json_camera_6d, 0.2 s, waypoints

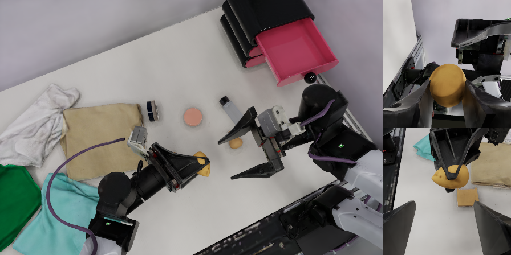R 83 65 549, -94 33 -1, -32 -89 33, 77. L 21 77 563, 78 -55 30, 7 -40 -92, 31. Camera 751, 0 -32 -95
{"right": {"position": [0.083, 0.065, 0.549], "rotation": [-0.096, -0.317, -0.944, -0.316, -0.889, 0.330], "gripper": 0.077}, "left": {"position": [0.021, 0.077, 0.563], "rotation": [-0.623, -0.735, 0.268, 0.074, -0.396, -0.915], "gripper": 0.031}}

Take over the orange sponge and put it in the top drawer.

{"right": {"position": [0.083, 0.066, 0.549], "rotation": [-0.096, -0.317, -0.944, -0.316, -0.889, 0.331], "gripper": 0.078}, "left": {"position": [0.020, 0.076, 0.560], "rotation": [-0.626, -0.735, 0.262, 0.076, -0.392, -0.917], "gripper": 0.027}}
